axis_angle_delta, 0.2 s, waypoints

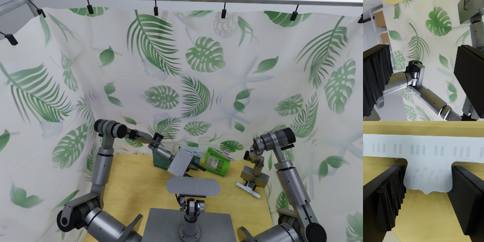R 323 -393 29, -6 -11 -99, 47 88 -12, 41. L 269 -55 260, -38 -90 -21, 89 -41 17, 58. Camera -109 22 1135, 65 4 -76, 7 -100 1

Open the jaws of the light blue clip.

right position: 0.0 0.0 0.5; rotation: -0.47 -0.18 0.86 0.3; gripper: 3.3
left position: 0.0 0.0 0.0; rotation: -0.29 -0.87 -0.41 0.1; gripper: 5.8
